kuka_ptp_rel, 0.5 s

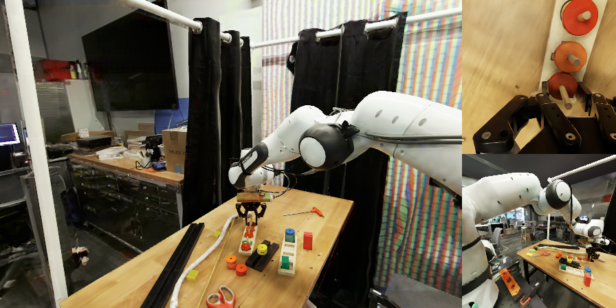R joints -8 67 -11 -63 13 129 25, 736 -195 25, 0 1 -100, 72 69 0, 36. Camera 108 480 561, 72 -65 -22, -68 -73 -5

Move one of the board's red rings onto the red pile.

PTP_REL {A1 0.65, A2 -5.50, A3 -0.21, A4 -5.65, A5 -0.48, A6 0.11, A7 -0.13}
GRIP(19.9)
